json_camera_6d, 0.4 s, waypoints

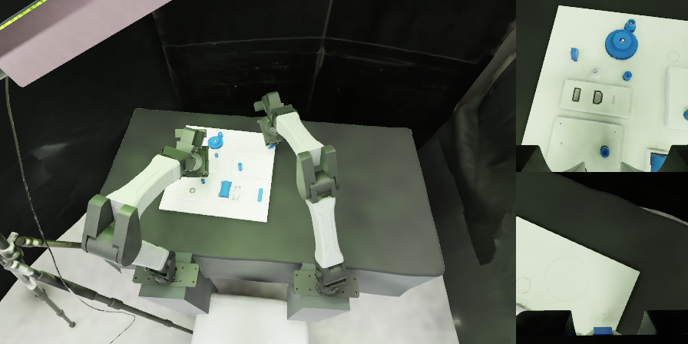R 49 -102 1094, -15 10 98, 95 -24 17, 17. L -204 7 977, -2 -4 100, 100 -1 2, 39. Camera 932, 1 -52 -86
{"right": {"position": [0.049, -0.102, 1.094], "rotation": [-0.256, -0.965, 0.058, 0.954, -0.242, 0.175], "gripper": 0.017}, "left": {"position": [-0.204, 0.007, 0.977], "rotation": [-0.009, -0.999, -0.041, 1.000, -0.009, 0.018], "gripper": 0.039}}

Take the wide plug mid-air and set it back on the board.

{"right": {"position": [0.046, -0.095, 1.114], "rotation": [-0.263, -0.963, 0.060, 0.954, -0.250, 0.168], "gripper": 0.000}, "left": {"position": [-0.202, 0.014, 0.998], "rotation": [-0.006, -0.997, -0.083, 1.000, -0.006, 0.006], "gripper": 0.038}}
